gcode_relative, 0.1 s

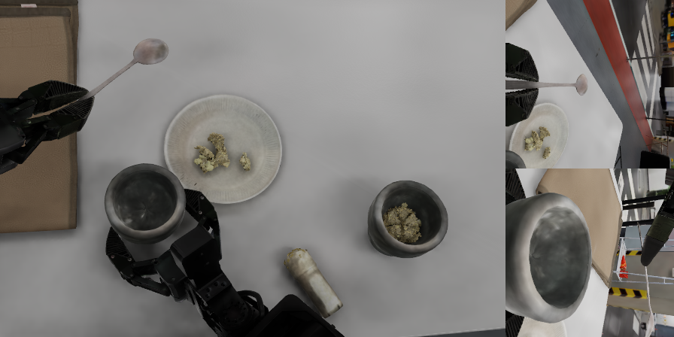R 446 53 19, 78 52 -34, 55 -83 0, 95. L 547 118 144, 57 -69 -44, -77 -64 0, 9. Camera 148 4 915, 36 -13 -92, -5 -99 12

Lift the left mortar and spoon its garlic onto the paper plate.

T1 G91 G1 X-0.3 Y0.2 Z-0.4
T2 G91 G1 X0.0 Y0.0 Z0.0 A0.0 B0.0 C0.0 S0.0
